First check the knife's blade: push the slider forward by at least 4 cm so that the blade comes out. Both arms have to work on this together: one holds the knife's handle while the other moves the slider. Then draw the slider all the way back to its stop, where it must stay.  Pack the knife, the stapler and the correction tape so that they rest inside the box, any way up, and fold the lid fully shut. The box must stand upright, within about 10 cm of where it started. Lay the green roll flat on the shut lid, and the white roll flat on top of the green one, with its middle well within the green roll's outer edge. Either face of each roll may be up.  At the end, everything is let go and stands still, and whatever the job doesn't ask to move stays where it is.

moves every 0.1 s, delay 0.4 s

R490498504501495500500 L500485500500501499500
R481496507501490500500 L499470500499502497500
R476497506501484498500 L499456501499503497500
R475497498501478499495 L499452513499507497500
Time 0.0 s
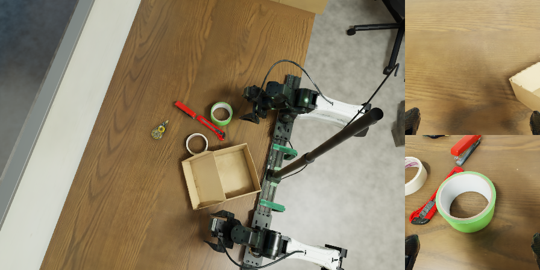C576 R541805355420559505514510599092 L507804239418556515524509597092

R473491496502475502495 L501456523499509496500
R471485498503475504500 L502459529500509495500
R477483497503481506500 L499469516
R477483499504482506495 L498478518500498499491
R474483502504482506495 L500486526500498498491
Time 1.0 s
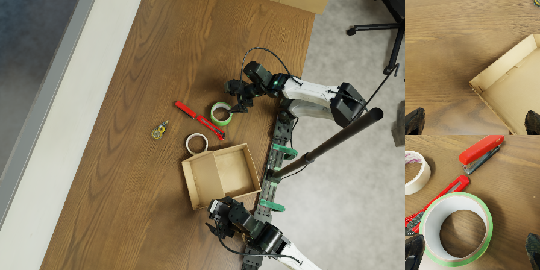C576 R525808361427566480483510598083 L511787256434570528545507589083

R476485505503485507500 L497488527502496500500
R477485504503485507495 L497486529504496501492
R476486504503484506495 L498485535504498501492
R471487506503482506500 L499486544504500499500
R478487504503486506500 L498489532503499500500
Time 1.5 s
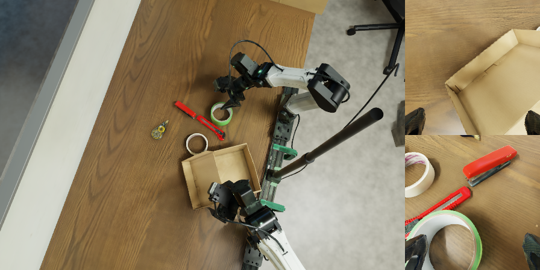C576 R516807363431565468465509593078 L513788267439576524545507589083

R478487502502486507500 L499488533503499500500
R477487501502485506500 L501487539504500499500
R473488501502483506500 L501487547503501499500
R479488500502486507500 L500490534503500500500
R479488500502486507492 L501490535504501499492
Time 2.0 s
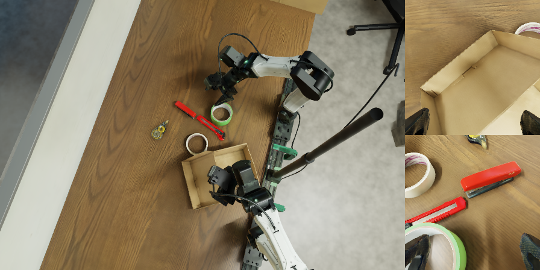C576 R510806365437566458450508586074 L514788280444579524546506588076

R479489500501486506492 L502489540504502498492
R474489502501485507500 L504490549503503497500
R480490500501488507500 L504492537503502497500
R481490500501488507500 L505493537503502497500
R481490500501488506500 L506492541503503496500
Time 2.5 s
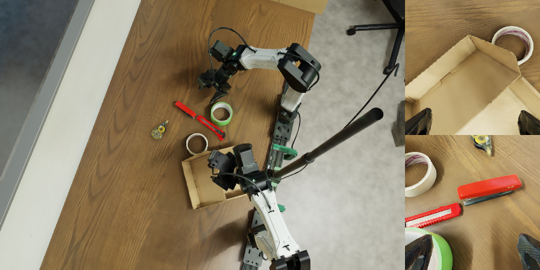C576 R503806367445566450438508578066 L515787294447581524548505587069

R477490501501487506500 L507493549502504495500
R481491500500490506500 L507495535501503496500
R482491500500490507494 L507496535501503496492
R482491500500489506494 L508496539501503495492
R479491501500488506500 L508497548501504494500
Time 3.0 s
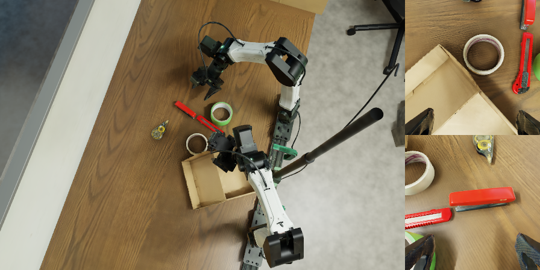C576 R497805369451567444428506569066 L516786309452584526552503586069

R482492499500491506500 L507499535501503496500
R483492499500491506500 L506509531501504495500
R484492499500491505500 L505517530501504494500
R481493501500490506500 L505524534500505493500
R482494500500490506493 L503532524499504493491
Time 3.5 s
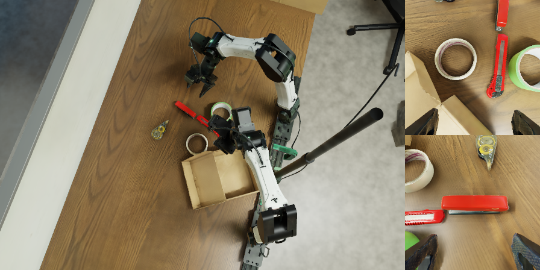C576 R493805370456566439422505562061 L518787322458587526554501584062

R482494500500491506493 L502535513499504494491
R483494499500492506500 L501536504498504494500
R486494499499493505500 L501536497496504495500
R488494499499494504500 L500535498496504495492
R489494499499494504500 L500530501498504496492
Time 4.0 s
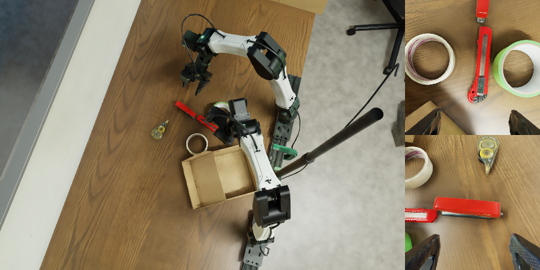C576 R489804372462567436416504554055 L520796331466590526557497582055

R489495499499495504500 L501526502498505497500
R490495499499496504500 L501524501498504497500
R491496498499496504500 L500521500498504498500
R492496498499497503500 L499518500498503498500
R492496498499497503500 L499516500498503499500
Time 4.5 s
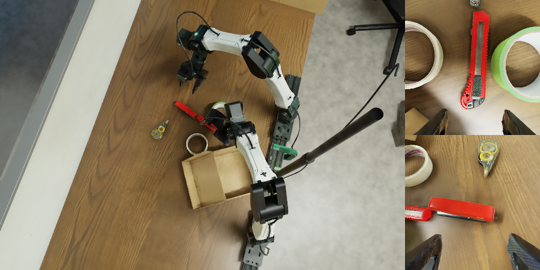C576 R486803373466566433412503548054 L520808332473593527559494580046

R492496498498497503500 L499516501499503499500
R492497498499497503500 L499516500499503499500
R492497498499497503500 L499516499498503498500
R493496497498498503500 L499513499498502499500
R494496497499498503500 L498510500
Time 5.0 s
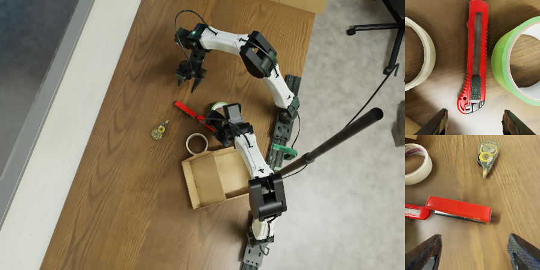C576 R485803373467566433411502545054 L521813333475593527561493579046

R494497497498499502500 L499508500
R494497497 L499507500
R495497497 L498507500
R497497498 L498507500
R498498499 L499506499
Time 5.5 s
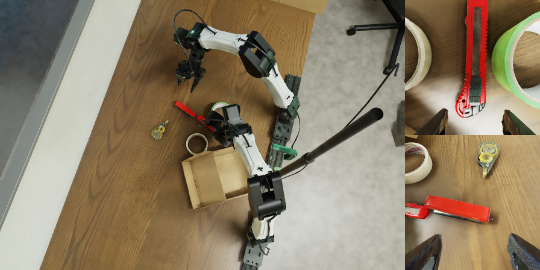C576 R484803373468566432410501544054 L521815333477593527561492578046

L499504499
hold
hold
hold
hold
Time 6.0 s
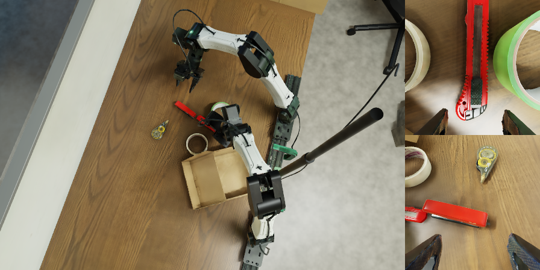C576 R483802373467565431410501543054 L521817332477594527562493578046

hold
L496513504
L492527507500501500500
L494533504
L497532499497501499500
L500516500
L500505501
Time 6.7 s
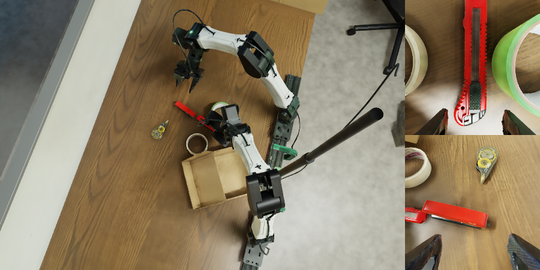C576 R483802373467564431410501543054 L520819334477593528563492578046

hold
hold
hold
hold
L500501500500500500460
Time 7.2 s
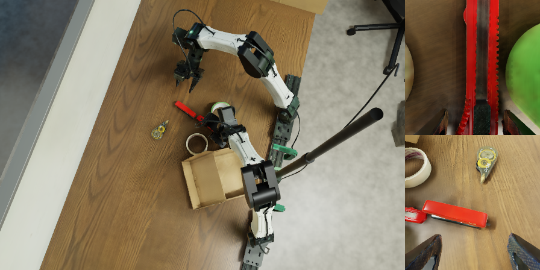C576 R483802373467564431410501543054 L518828334478594526563493577046

L500501500500500500460
L499487505502500500468
L498472511505500501468
L497470512506500501468
L499457510506501502490
L501444506506501502490
L502436506507501503490
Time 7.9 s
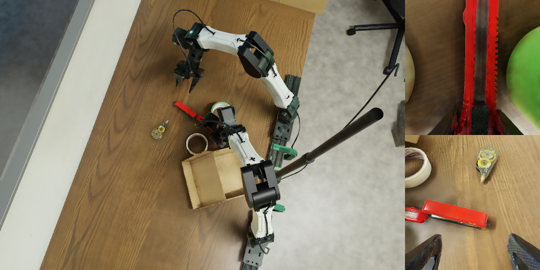C576 R483802373467564431410501543054 L518827334478594526563494577032

L491429511510502504490
L482431510510503504490
L479441508508504504490
L470453504506507503490
L465462502505510503490
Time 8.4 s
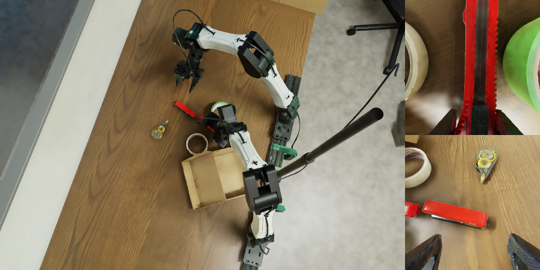C576 R483802373467564431410501543054 L519820333479595524564495577032

L459467499504512503490
L472474501503510503490
L475478498503512503490
L473481493502514502490
L467481490501516502490
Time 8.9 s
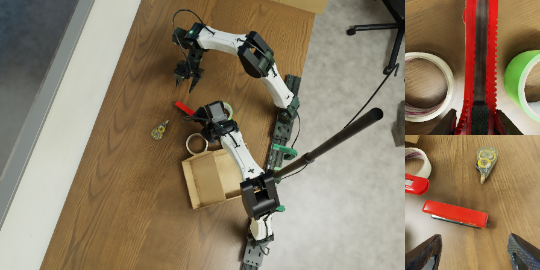C576 R483802373467564431410501543054 L505807332480594528568493573032

L472481493502512503490
L478484489502514503490
L482487481501515502490
L480488474501517501490
L484487477501514501490
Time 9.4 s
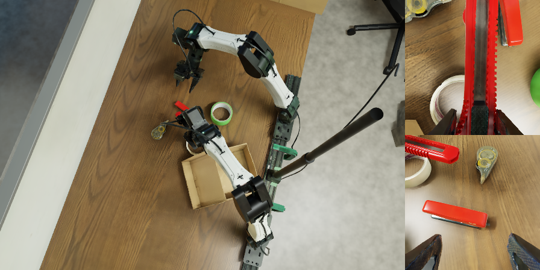C576 R483802373467564431410501543054 L491803327482594530575494565032

R500503487500498500500 L487488476502515502490
R500506474499495499500 L488489474502516502490
R501509462498493498500 L486488469502518502490
R503507470498495498500 L488484477503514503490
R502507470498496498500 L492485478503515503490
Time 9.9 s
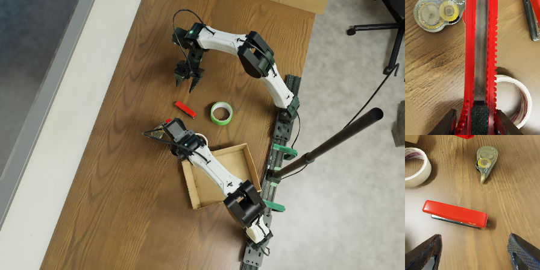C576 R483802372467564431410500543054 L483804318486594531583494555032

R500508467497495498500 L494488475503516503490
R499509459496494497500 L494490470503517503490
R500507468497496498500 L495487477503513503490
R498505468496496498500 L498488478503513503490
R495503466496495499500 L500490477504514504490
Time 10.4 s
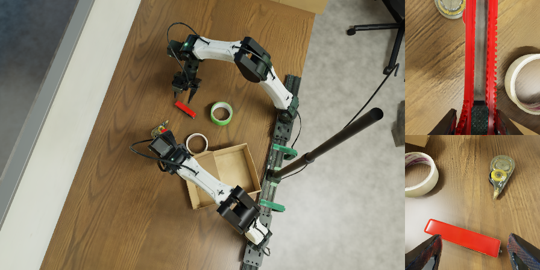C576 R481806360475564428406501534054 L476807305493595532591493541032

R491501462496494500500 L500493471504515503490
R490501455496493501500 L498494468504515504490
R489499455496493501500 L498495470504515504490
R490499457496494500500 L501498472503516504490
R490500457496494500500 L500501477503514503490
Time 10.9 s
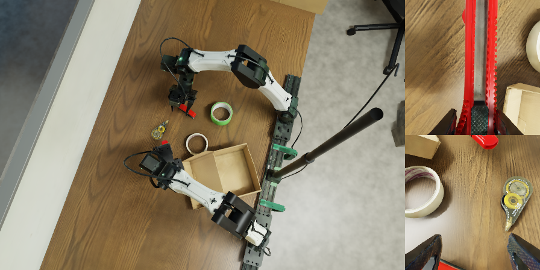C576 R478809345482564425403501524054 L472811292499595532595491529032

R491500457496494499500 L501505480503513503490
R491500456496493499500 L501509482503512502490
R491501456496493499500 L502514486503510501490
R492502458496493499500 L501517490503508501490
R493502461496494499500 L503517494503507500490
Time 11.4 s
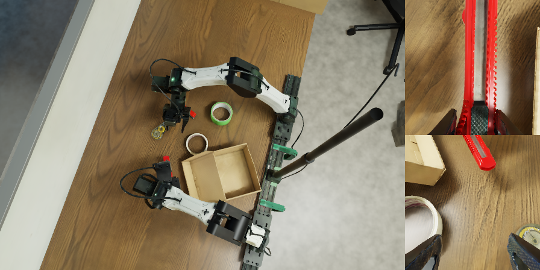C576 R474810327490562422401500512054 L471816278503595532598492515032

R494500471497496499500 L503511497502505500490
R496504479497496499500 L503506501502504500490
R497507485497497499500 L502504503502503501490
R499511487497496498500 L502503503503502501490
R500510488497496498500 L503503503
